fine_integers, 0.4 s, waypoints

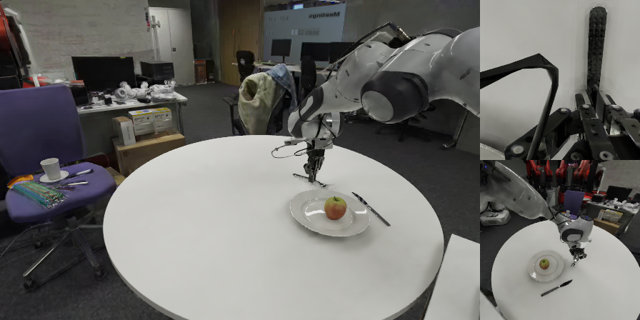R 634 -337 16, 1 0 -100, 0 -100 0, 12. Camera 183 556 560, 63 -65 -43, -72 -69 -1
63352,-33735,1630,31395,23,108,1185

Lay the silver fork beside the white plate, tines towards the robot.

63217,-33774,1799,31395,-28,91,0
